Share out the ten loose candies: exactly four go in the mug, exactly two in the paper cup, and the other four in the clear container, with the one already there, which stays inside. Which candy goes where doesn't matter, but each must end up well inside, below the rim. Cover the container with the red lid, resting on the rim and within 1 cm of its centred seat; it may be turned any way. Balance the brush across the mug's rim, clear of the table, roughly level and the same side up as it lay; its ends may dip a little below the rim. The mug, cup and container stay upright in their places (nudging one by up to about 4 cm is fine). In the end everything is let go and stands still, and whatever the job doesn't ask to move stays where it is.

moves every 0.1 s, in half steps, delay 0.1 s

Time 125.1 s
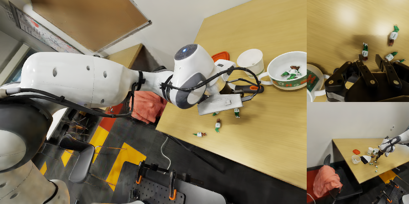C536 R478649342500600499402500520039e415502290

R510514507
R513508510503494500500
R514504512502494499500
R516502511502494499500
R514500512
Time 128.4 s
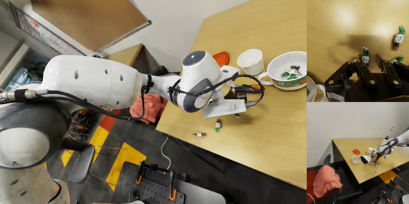C536 R477658341497600498402498521039e418508292

R513516510505506494500
R511514512504506495500
R510516510505506496500
R508514507503504498461
R505512506503504498461
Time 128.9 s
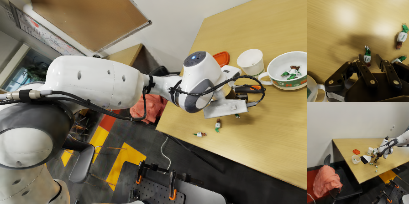C536 R479659342499600499402499522038e419509292

R502508503502502499463
R501502502502502499473
R501498502500500500482
R500498500500500500483
R499498498500500500483
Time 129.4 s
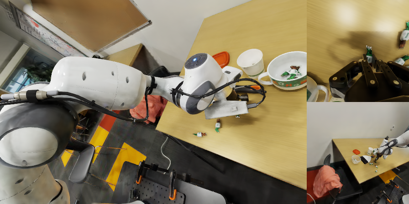C536 R479660343500600500403499523017e419510293

R499498498500500500483
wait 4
R499482498500496500490
R500466500500492500490
R507432510499478498490
R516400518499464498490
R530380533497454500490
R538374544496448501490
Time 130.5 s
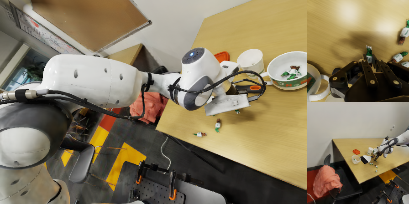C536 R482654346501600502401501515017e418507292

R551386554496444501490
R560400560496444501490
R563424557496448501490
R567442555496452501490
R562462549496458501490
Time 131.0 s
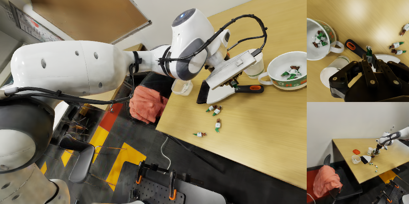C536 R491633358503600502402503483017e416504291

R564476552496460501490
R569482555496460501490
R568484554498462501490
R567490549498466501490
R563496540497470500490
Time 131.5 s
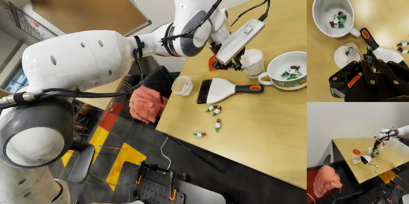C536 R500627368503600503408504462017e419510293

R557500532496474501490
R549502525496478501490
R543502520497482500490
R538500517497486500490
R529500506497490500490
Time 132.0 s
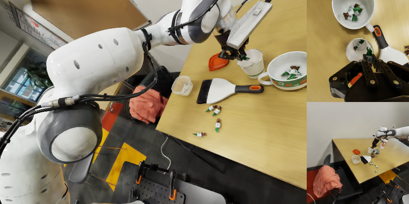C536 R507626376503600503414504449017e423521296

R525502504496490501490
R523506500496490501490
R522510503496490501490
R522512503496490501490
R520510500496490498490
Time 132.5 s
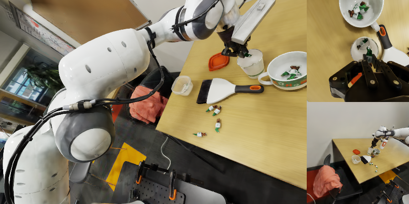C536 R510627379502600504417504444017e424527298

R519506496496492498490
R516502491494494499490
R514498489
R512498489
R512498489
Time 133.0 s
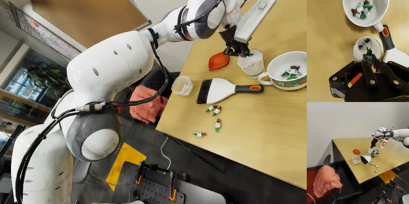C536 R511628380503600504419504442017e425531298

R508498491
R507500492
R504500495
R502500496
hold
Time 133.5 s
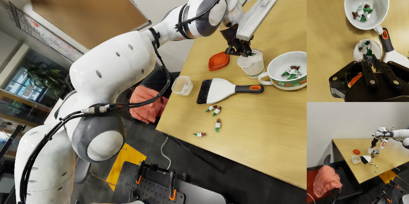C536 R512628379503600502419503441017e425533298

hold
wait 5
R499512498
R499524498
R500544500
R500558500
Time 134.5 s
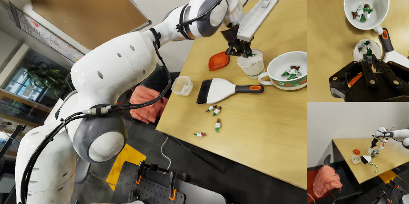C536 R512629379502600502419503441017e425534298

R504560505
R509546508
R513536510505502494490
R514530512505502494490
R514526512504500495490
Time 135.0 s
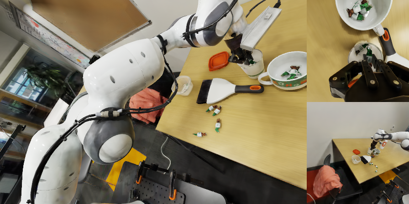C536 R510638377500600500419501441017e426538299

R513524510504502495490
R514524512504500495490
R513518510504500495490
R512518513504500495490
R512520513504500495490
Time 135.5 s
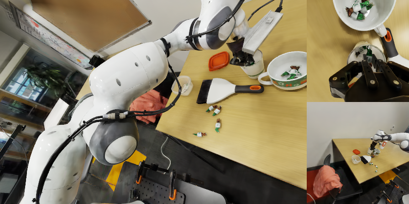C536 R511641377500600501419500441017e426541299

R512518513504500495490
R511514512504500495490
R510510513504500495490
R510506513504500495490
R510504513504500495490
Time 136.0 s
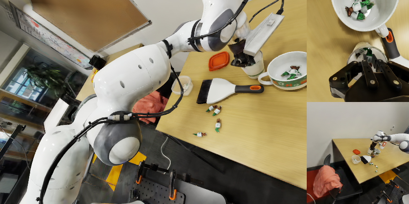C536 R511643377500600501419500441017e426543299

R510504513504500495490
R508504511504500495490
R506504505
R504504502
hold
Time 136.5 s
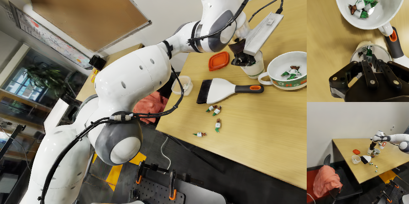C536 R512644379502600503419503441017e426544299

hold
hold
hold
hold
hold
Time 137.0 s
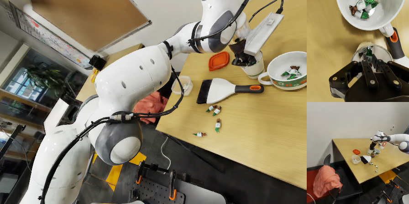C536 R512644379503600502419504441017e426544299

hold
R497498500500500500514
R497498500500500500507
R497498500500500500507
hold
R496500498
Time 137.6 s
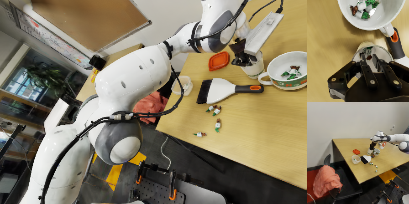C536 R513644379503600503419504441024e426544300

R498500497
R498500497
R498500497
R498500497
R498500497
R498482497
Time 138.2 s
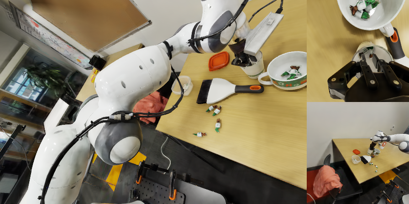C536 R512644379503600503419504441024e426544300

R499464498
R499424498497498500500
R499386498496494498500
R483360488491484494508
R465348477484476492508
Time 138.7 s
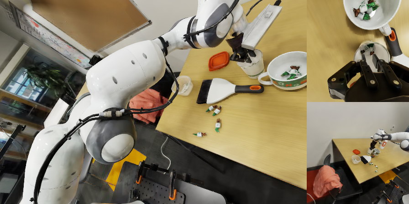C536 R513635380505600503420506440025e425537299

R437382457480472493510
R415418444478472491500
R425456444482480496500
R429500446485480494505
R434530449486478491505
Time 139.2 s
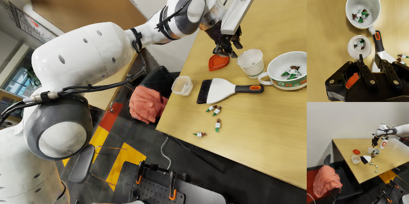C536 R506618377510599497428505431035e420516297

R434548452487476490500
R437560463487476490505
R444564469489476488505
R455562477488478487500
R470540487492484489500
